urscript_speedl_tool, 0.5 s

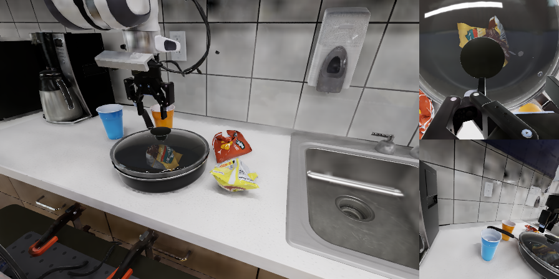R -162 214 556, 0 100 3, -94 -1 34, 73. Camera 370, 1 46 89, 100 -1 0

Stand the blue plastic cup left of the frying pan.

speedl(in_tool([-0.115, 0.253, 0.024, -0.24, 0.00, 0.00]), a=5)
rq_move(161)
